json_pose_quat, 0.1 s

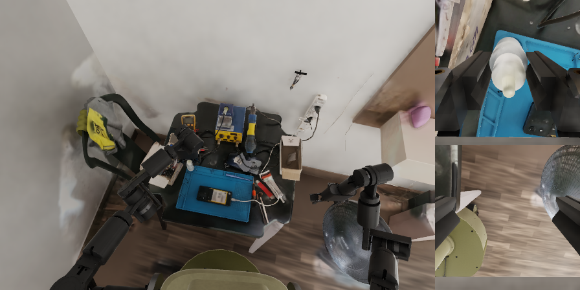R 406 -429 138, 3 -3 -100, 1 -100 3, 78. L 577 187 85, 5 0 -100, 9 -100 0, 32. Camera 79 26 1257, 46 2 -89, 6 -100 1
{"right": {"position": [0.406, -0.429, 0.138], "rotation": [0.013, 1.000, 0.003, 0.016], "gripper": 0.078}, "left": {"position": [0.577, 0.187, 0.085], "rotation": [0.001, -0.999, -0.044, -0.025], "gripper": 0.032}}

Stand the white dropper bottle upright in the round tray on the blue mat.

{"left": {"position": [0.577, 0.186, 0.083], "rotation": [0.002, -0.999, -0.041, -0.026], "gripper": 0.029}}
